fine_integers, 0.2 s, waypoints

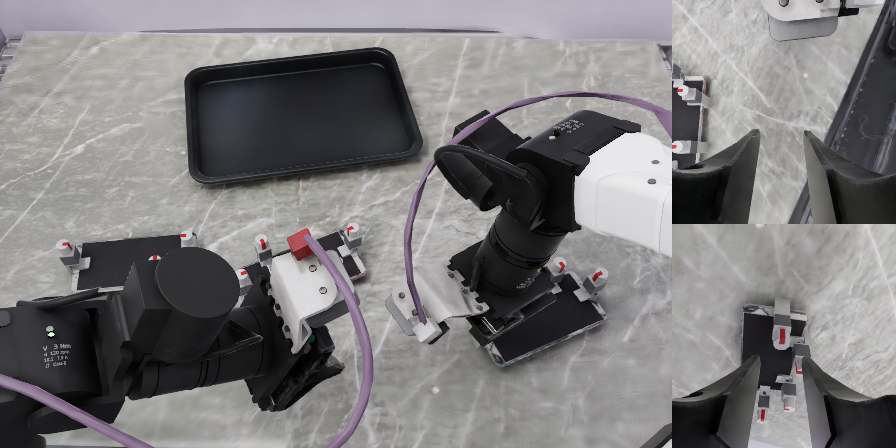R 196 -169 102, -8 16 -98, 83 56 2, 36. L 122 10 164, 36 -80 -47, -91 -41 0, 36. Camera -116 2 711, 57 0 -82, 0 -100 0
19629,-16910,10240,-13998,-26369,-1584,3647,12186,1045,16361,19356,-12521,11601,3600

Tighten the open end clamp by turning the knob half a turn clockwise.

20229,-16909,8040,-14018,-26372,-1497,3606,12186,1045,16361,19410,-12478,11581,3626
